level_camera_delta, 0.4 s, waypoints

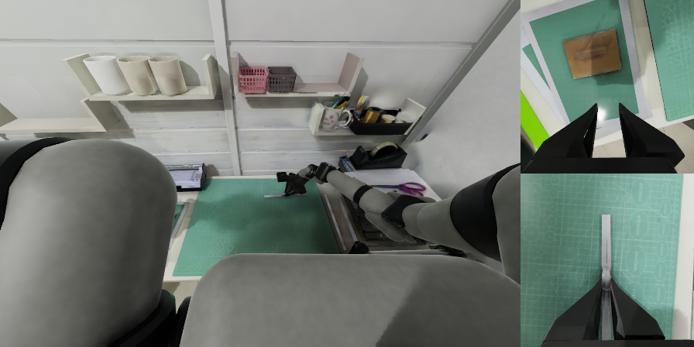R 136 630 481, -45 89 -5, -8 1 100, 12. L -413 580 245, 7 97 24, 96 0 -28, 34. Base. Camera 646, 1 72 70, 100 -1 0

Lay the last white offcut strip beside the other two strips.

R498496501501500501498 L500500500500501501501 B500500500
